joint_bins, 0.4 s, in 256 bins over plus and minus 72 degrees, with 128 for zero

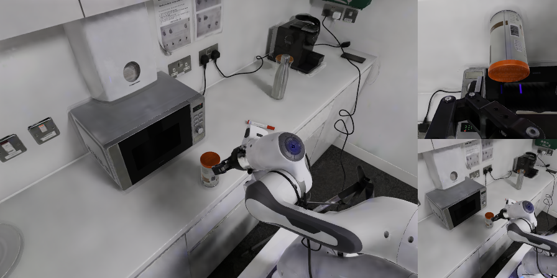R joints -5 -64 -3 -176 -2 152 1, 376 -43 181, 65 -7 -75, 11 99 0, 87. Camera -2 398 856, 51 -50 -70, -70 -71 -1

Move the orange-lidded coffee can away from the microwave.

128 150 128 128 128 151 127 254
